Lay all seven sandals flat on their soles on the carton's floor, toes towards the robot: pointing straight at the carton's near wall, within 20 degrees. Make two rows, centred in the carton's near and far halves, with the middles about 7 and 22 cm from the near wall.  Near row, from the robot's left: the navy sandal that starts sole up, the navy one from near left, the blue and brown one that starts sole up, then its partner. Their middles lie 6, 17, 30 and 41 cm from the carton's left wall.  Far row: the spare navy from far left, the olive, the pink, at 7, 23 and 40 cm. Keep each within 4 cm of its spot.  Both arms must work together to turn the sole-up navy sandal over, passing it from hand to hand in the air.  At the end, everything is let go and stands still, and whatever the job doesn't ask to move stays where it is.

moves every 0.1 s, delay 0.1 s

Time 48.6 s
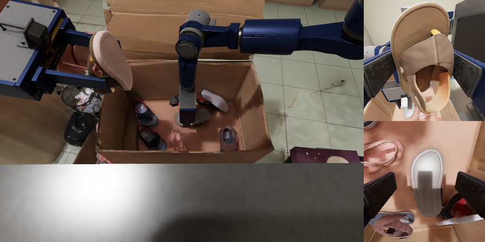C563 R501641325501600505499496600086e567542309 L469553300598512487486509401068e341573271 E500563

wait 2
R501506500500499499500
R502512500501498499500
R502513501
R501510501501499499500
R501510500
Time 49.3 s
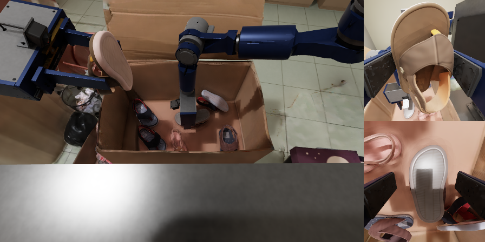C563 R501646325502600506497494600086e566545309 L469553300598512487486509401068e341573271 E500563

R500512500
R501513501
R501510501
R500511500
R500513501
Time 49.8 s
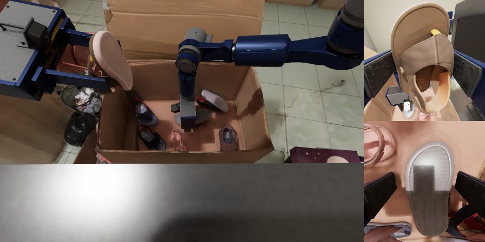C563 R502652326503600506497494600086e565548308 L469553300598512487486509401068e341573271 E500563

R500509500
R500503500500499500460
R500500500500499500460
R500500500500500500460
R500500500500500500460
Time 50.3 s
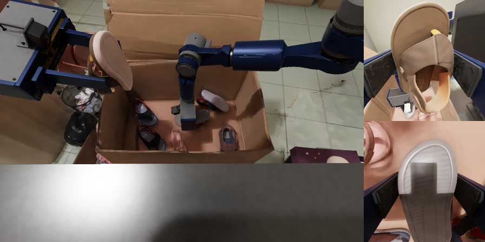C563 R502654326503600506496494600067e565549308 L469553300598512487486509401068e341573271 E500563

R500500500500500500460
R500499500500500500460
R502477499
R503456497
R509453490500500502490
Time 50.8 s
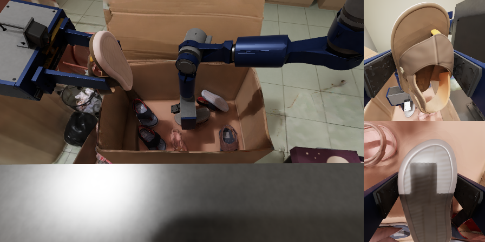C563 R502646325502600506495494600066e568544309 L469553300598512487486509401068e341573271 E500563

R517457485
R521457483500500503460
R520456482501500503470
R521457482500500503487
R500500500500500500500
